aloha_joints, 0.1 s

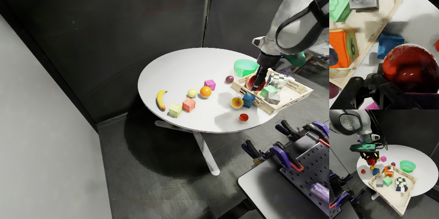R joints -23 13 14 -144 -9 156 -36, 466 -70 150, 1 -2 -100, -55 83 -2, 72. Camera 162 530 574, 64 -25 -73, -43 -90 -8
[-0.402, 0.223, 0.236, -2.506, -0.154, 2.724, -0.625, 0.82]

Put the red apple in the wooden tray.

[-0.513, 0.199, 0.177, -2.514, -0.084, 2.701, -0.700, 0.36]
